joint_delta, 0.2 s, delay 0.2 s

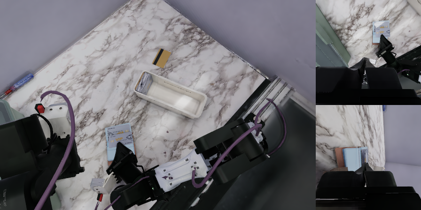R joints 69 123 67 13 59 -35, 300 46 44, 93 4 -37, 37 -26 89, 0. L joints -29 99 107 -73 3 7, 322 130 232, 34 -24 -91, -59 -81 -1, 0. Camera 149 3 752, 21 -22 -95, -72 -69 0

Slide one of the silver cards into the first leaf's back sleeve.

R497514520497499497499
